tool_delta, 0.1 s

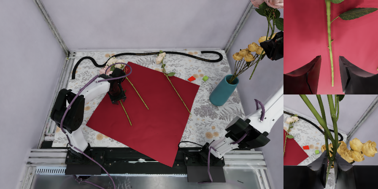R 454 473 488, -27 21 94, 92 -23 32, 8. L -153 896 470, 0 97 26, 92 -10 37, 34. Camera 950, -2 87 50, 100 3 0

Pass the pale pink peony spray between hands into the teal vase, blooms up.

R496493500502500500492 L504495499503502496501
